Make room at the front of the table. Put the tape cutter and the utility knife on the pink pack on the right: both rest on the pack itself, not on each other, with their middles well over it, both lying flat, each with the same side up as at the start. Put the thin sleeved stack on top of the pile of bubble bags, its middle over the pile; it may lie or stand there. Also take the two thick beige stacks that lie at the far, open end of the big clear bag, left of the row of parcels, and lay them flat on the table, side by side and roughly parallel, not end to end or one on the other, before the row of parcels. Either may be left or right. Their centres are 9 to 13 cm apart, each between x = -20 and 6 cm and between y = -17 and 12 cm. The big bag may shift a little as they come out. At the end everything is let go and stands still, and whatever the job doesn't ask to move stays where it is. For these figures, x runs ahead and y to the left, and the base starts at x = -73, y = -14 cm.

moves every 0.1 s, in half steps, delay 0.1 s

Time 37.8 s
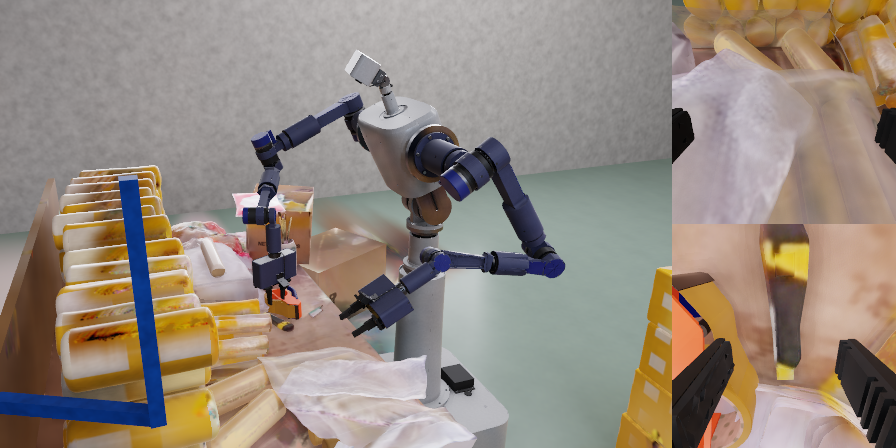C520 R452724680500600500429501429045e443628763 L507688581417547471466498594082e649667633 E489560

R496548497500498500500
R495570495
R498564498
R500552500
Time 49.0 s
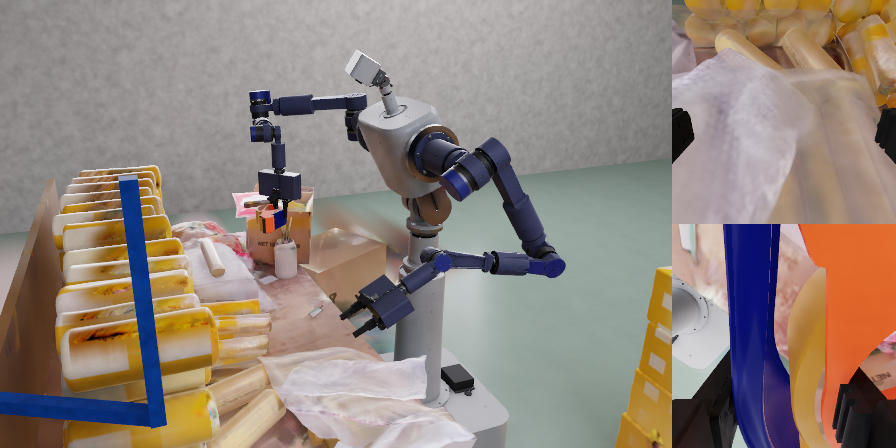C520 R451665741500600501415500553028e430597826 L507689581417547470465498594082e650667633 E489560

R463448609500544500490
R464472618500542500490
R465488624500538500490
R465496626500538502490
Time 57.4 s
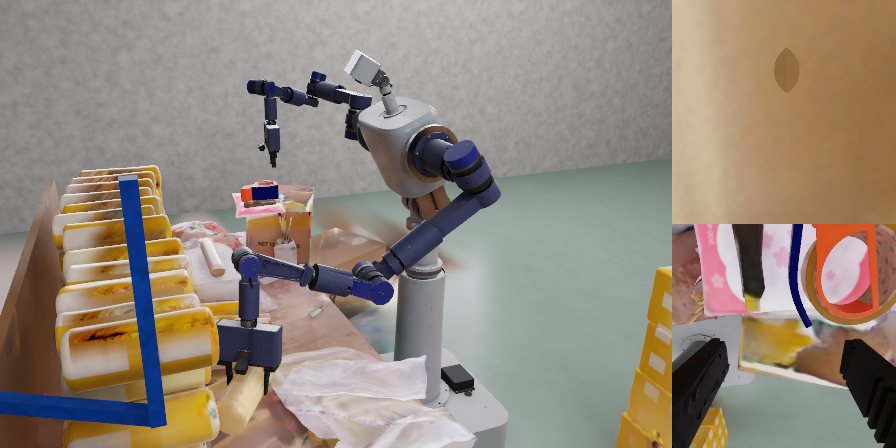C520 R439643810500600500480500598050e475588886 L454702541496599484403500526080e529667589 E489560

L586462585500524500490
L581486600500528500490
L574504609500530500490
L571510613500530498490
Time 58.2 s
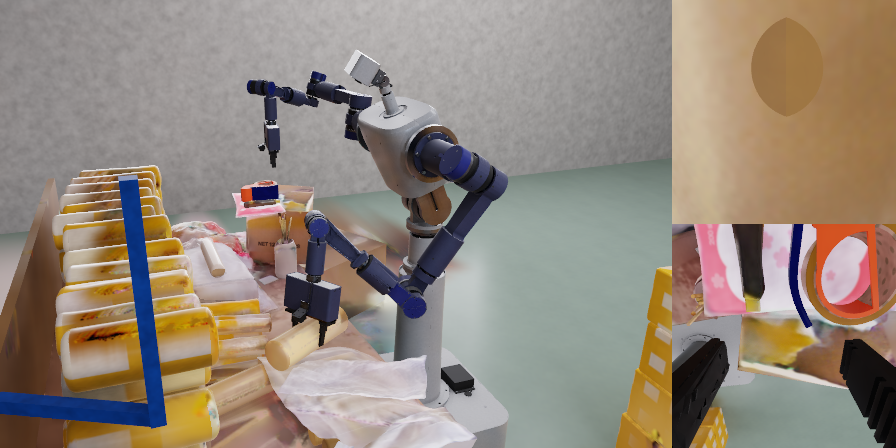C520 R439643810500600500480500598050e475588886 L486698587489598486424501565080e555686611 E489560

L560514619502532498490
L541514624500530500490
L526518630500528500490
L501518630500522500490
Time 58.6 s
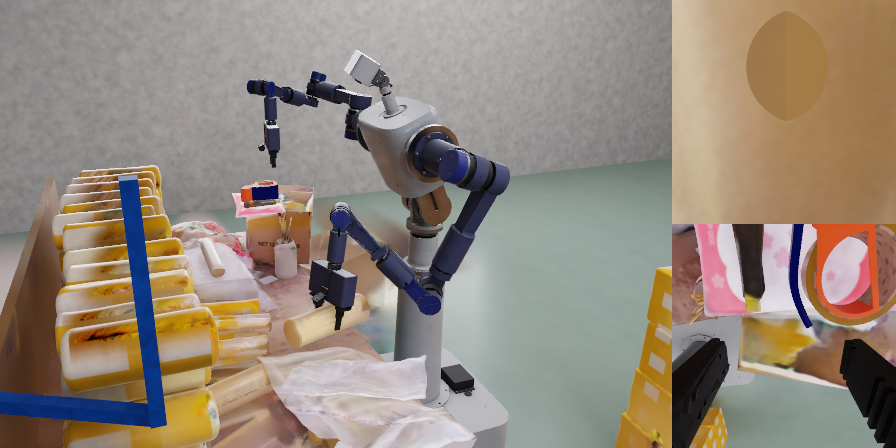C520 R439643810500600500479500598050e475588886 L495702614487599489442501581080e566689624 E489560

L486520627500516498490
L470520625500516500490e497486579
L458520623500516500490e490482575
L456518625502514500490
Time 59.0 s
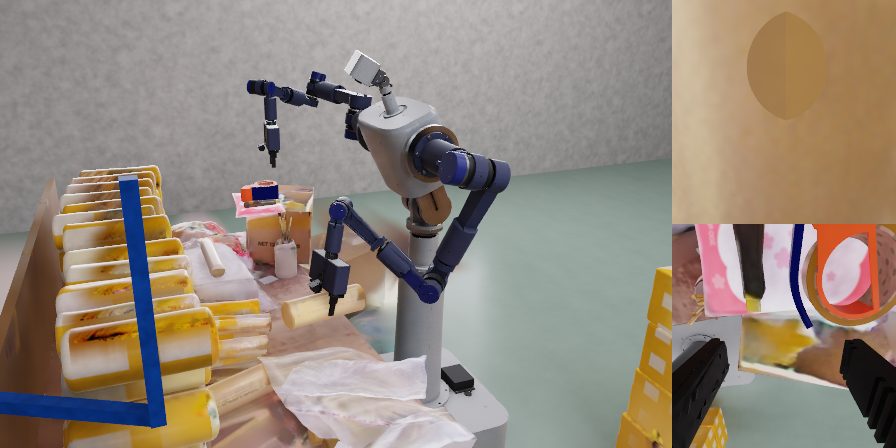C520 R439643810500600500479500598050e475588886 L489706641486599491452501588080e567687638 E489560

L454518622502514500490
L454518620500514500490
L452516620500514500490
L462528597500512500490
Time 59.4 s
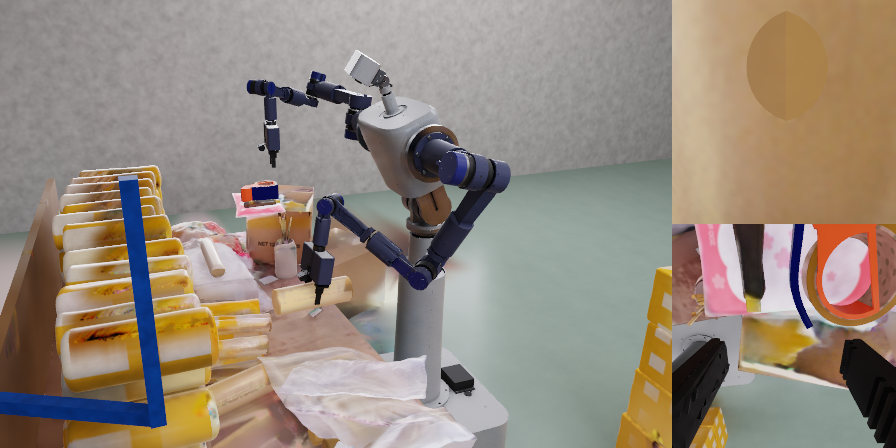C520 R439643810500600500479500598050e475588886 L479711667486599493462501592080e563683648 E489560

L472540572500510500490e478492500
L483566540e492506476
L492586511
L500578500
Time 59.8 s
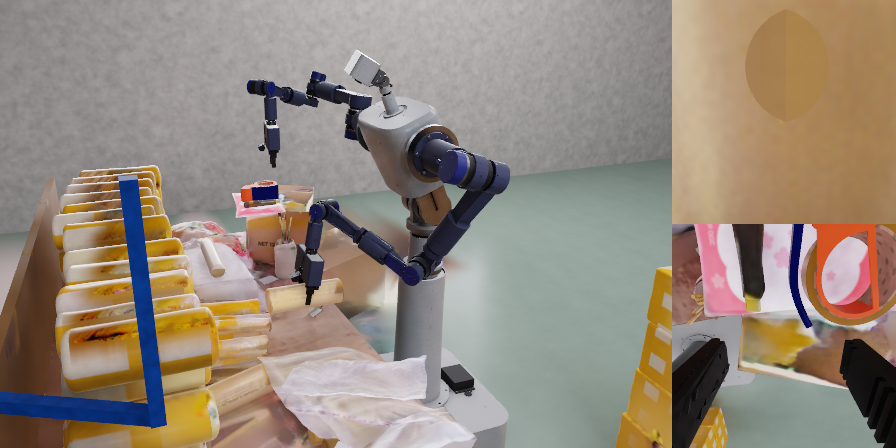C520 R439643810500600500480500598050e475588886 L474724678485599494466501594080e560682648 E489560

L502564498
L500546500
L500534500e498506477
L500516500500498500514e494506477
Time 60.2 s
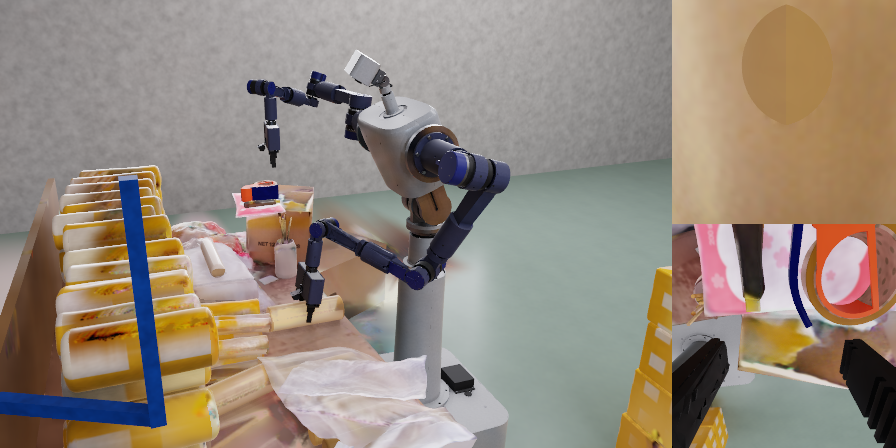C520 R439643810500600500480500598050e475588886 L475736678486599494466501594080e562683646 E489560

hold
hold
hold
hold
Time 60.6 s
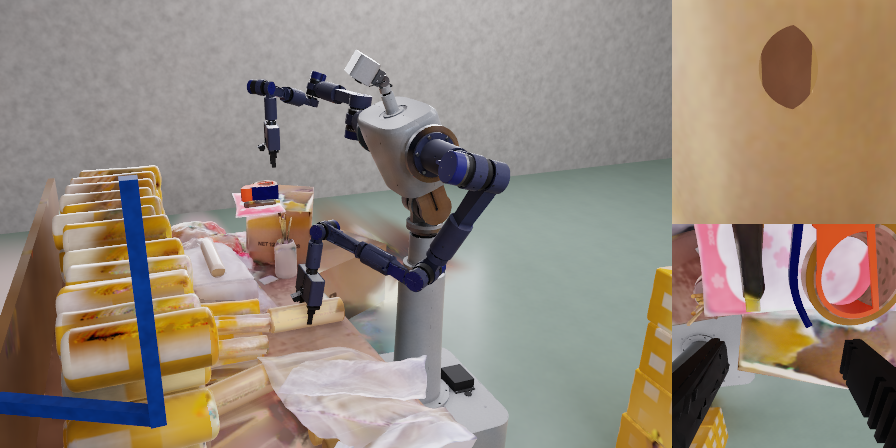C520 R439643810500600500480500598050e475588886 L475736678485599494465501594083e561684644 E489560

hold
L502486500
L506472501
L508450503
L511432506
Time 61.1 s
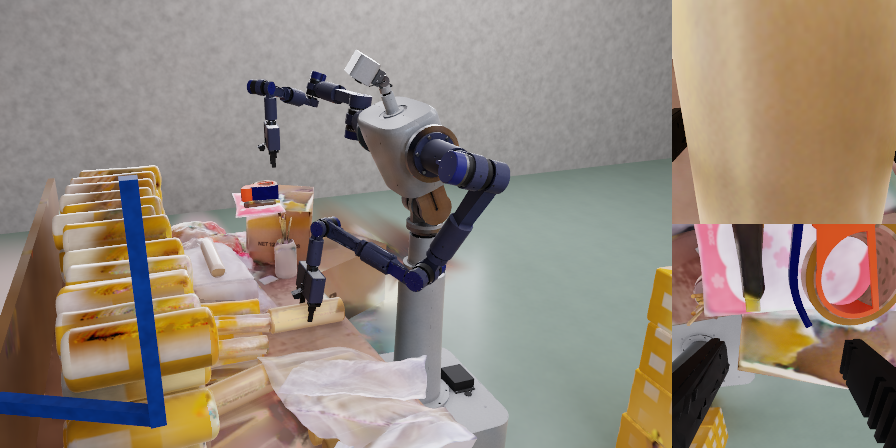C520 R439643810500600500480500598050e475588886 L476730678485599494465501594083e560683644 E489560

L516412503e481494503
L518398499e475490504
L515418468
L515442442
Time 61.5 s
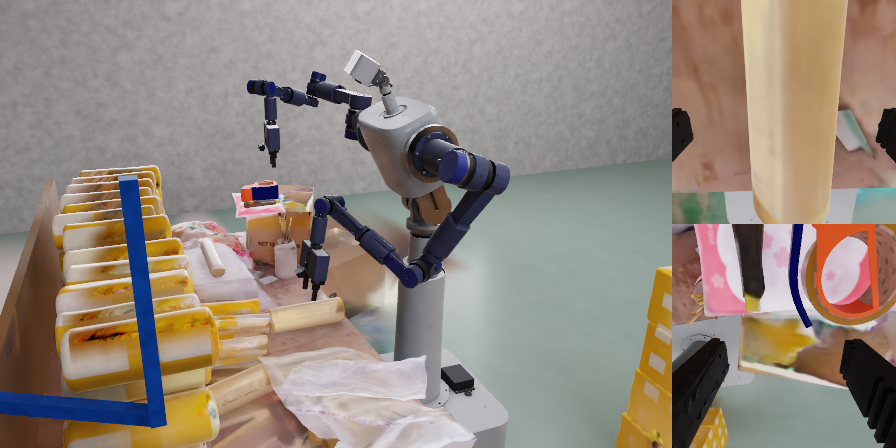C520 R439643810500600500480500598050e475588886 L479710676485599494465500594083e558683643 E489560

L517470406
L517488379
L519494369
L519492369
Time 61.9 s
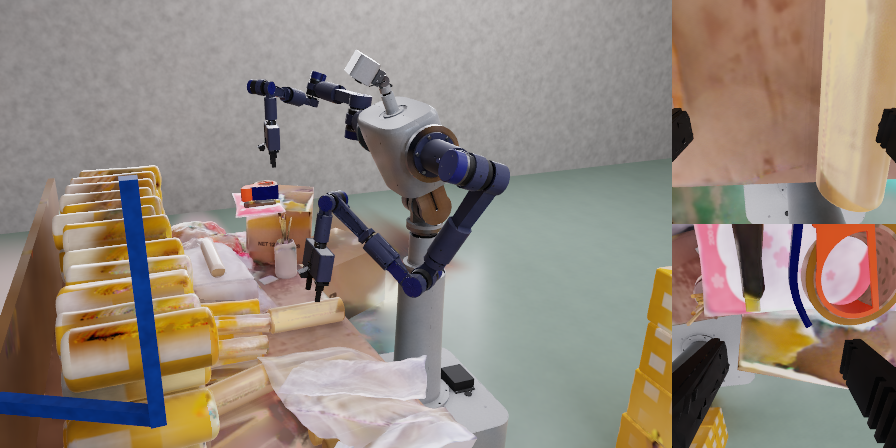C520 R439643810500600500480500598050e475588886 L483706652485599494465500594083e560686633 E489560

L519492367
L519494367
L513492368
L505492369
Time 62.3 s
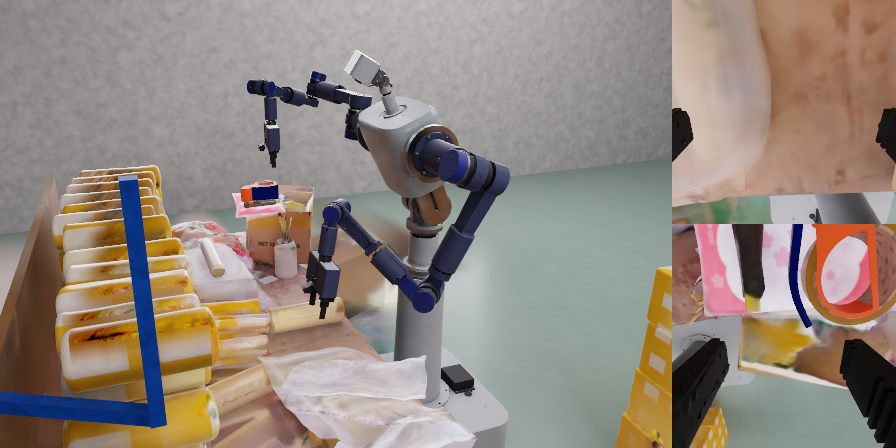C520 R439643810500600500480500598050e475588886 L487704623485599494465500594083e562688617 E489560

L478490373500496502500e485494439
L455490377500492502500e467486442
L425488397498482502500
L403488411497474504500
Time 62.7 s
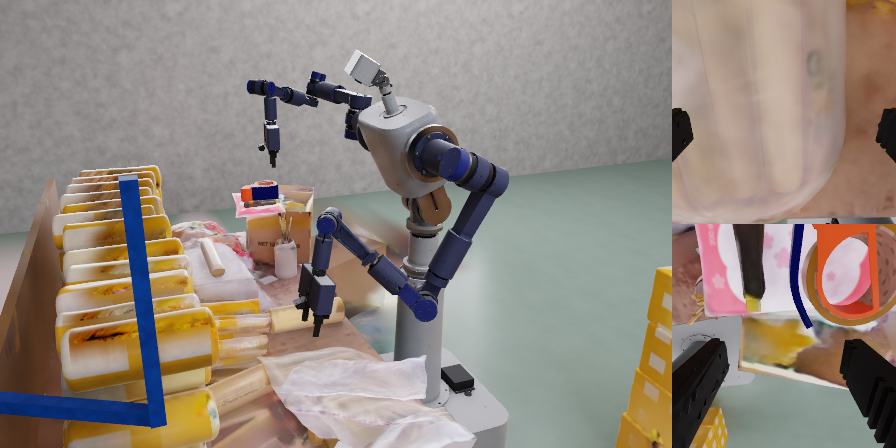C520 R439643810500600500479500598050e475588886 L478702597485599492458501591083e556685605 E489560

L388488431499474504500
L380488442499476504500
L379492446497476504500
L381498446498476502500
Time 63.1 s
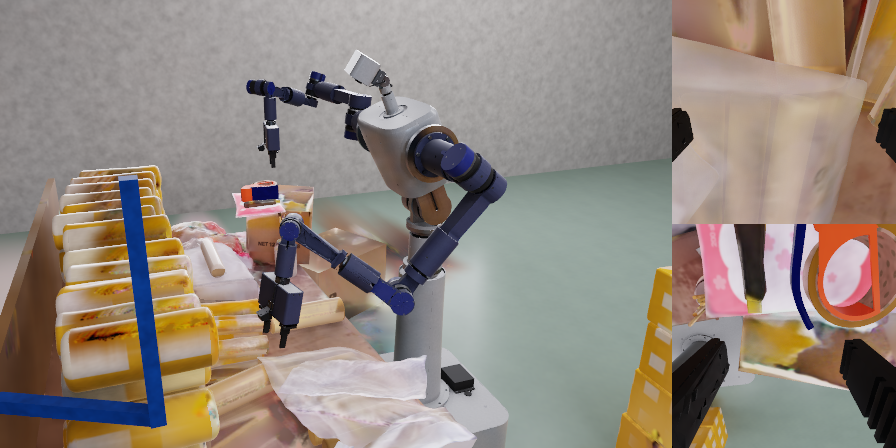C520 R439643809500600500479500598050e475588886 L453701583484598488441501581083e539677599 E489560

L403524460500486502500
L426548470500494502500
L456542483
L479528493
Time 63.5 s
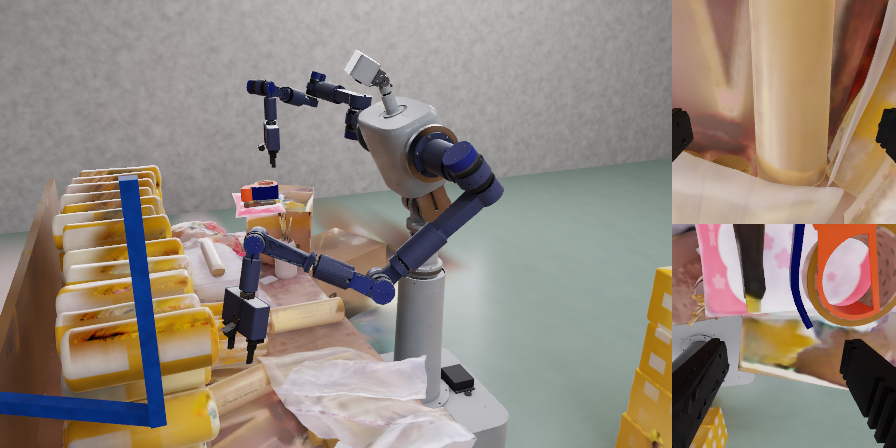C520 R439643810500600500479500598050e475588886 L437709576485598486436501577083e529670597 E489560

L492514497
hold
hold
hold
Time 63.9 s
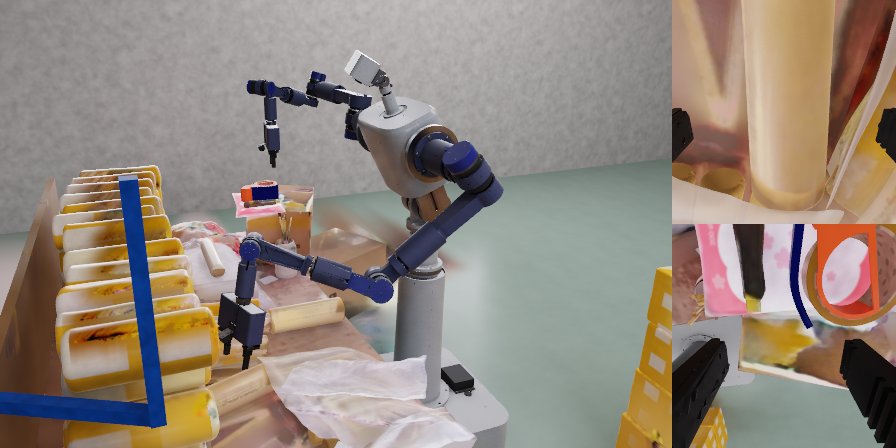C520 R439643810500600500479500598050e475588886 L436711576485598486436501577083e528669597 E489560

L496514499
L494526497
L492548497
L488566496
L489562494
